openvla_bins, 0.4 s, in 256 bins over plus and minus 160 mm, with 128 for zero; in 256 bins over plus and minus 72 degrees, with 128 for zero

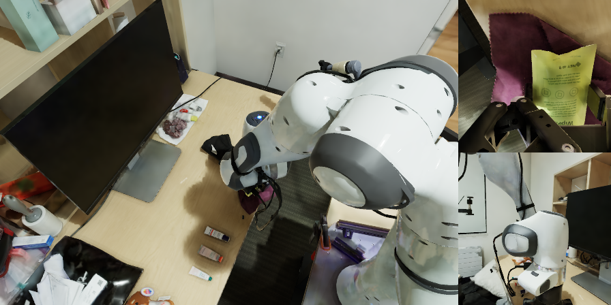R 83 109 1010, 1 58 82, -64 -63 45, 59. Camera 921, 0 -57 -82

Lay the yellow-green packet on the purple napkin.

130 132 131 128 128 128 70
